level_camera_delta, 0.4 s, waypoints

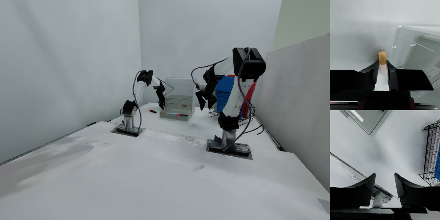R 276 252 883, -17 89 42, 92 0 39, 59. L -2 379 1276, 38 92 10, 89 -33 -30, 21. Camera 399, 0 29 96, 100 0 0

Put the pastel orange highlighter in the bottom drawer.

R523495468500527501501 L473460478501503500479
